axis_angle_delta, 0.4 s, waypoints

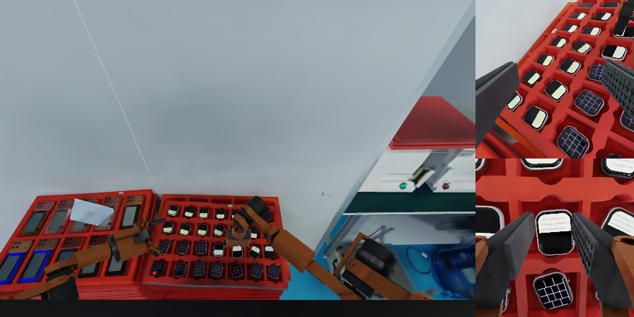R 434 5 12, 19 3 -98, -1 -100 -4, 35. L 433 251 156, 57 -59 -56, -81 -49 -31, 72. Base. Camera 55 1 926, 69 0 -72, 0 -100 0

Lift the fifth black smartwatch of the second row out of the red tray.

right position: 0.1 -0.1 -0.6; rotation: -0.67 -0.11 -0.73 0.3; gripper: 3.6
left position: 0.0 0.0 0.0; rotation: 0.05 -0.91 0.41 0.1
base: 0.0 0.0 0.0
